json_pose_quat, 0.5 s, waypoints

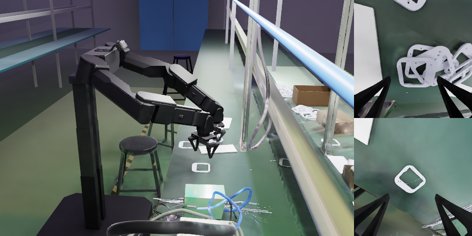R 525 -243 85, 0 0 -100, 71 -70 0, 98. L 577 89 36, -3 19 -98, -39 90 18, 99. Camera 560 -1766 809, -10 93 -34, 99 10 0
{"right": {"position": [0.525, -0.243, 0.085], "rotation": [0.001, 0.923, 0.385, 0.001], "gripper": 0.098}, "left": {"position": [0.577, 0.089, 0.036], "rotation": [0.003, -0.198, 0.975, 0.095], "gripper": 0.099}}

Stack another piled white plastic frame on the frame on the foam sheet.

{"right": {"position": [0.523, -0.242, 0.082], "rotation": [-0.003, 0.923, 0.384, -0.002], "gripper": 0.100}, "left": {"position": [0.578, 0.093, 0.036], "rotation": [-0.001, -0.203, 0.975, 0.092], "gripper": 0.100}}
